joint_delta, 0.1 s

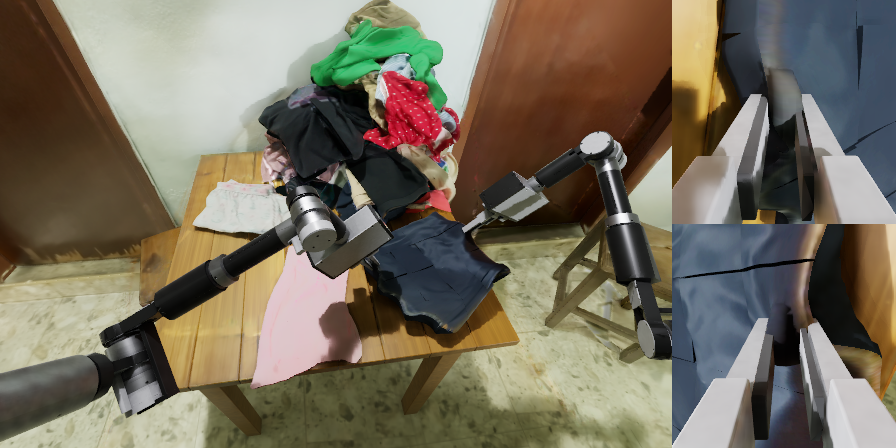R joints 148 -67 -99 -51 61 110 -13, 669 -329 89, -2 60 -80, 31 -75 -58, 9. L joints -124 -101 151 -91 -23 85 -93, 566 -82 84, 22 -45 -86, 32 -80 50, 9. Torso joints 534. Base. Head 0 47. Camera 143 0 672, 68 0 -73, 0 -100 0

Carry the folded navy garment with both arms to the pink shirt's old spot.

R503500494531496484476491 L511513499501503487510491 B500500500 E500499
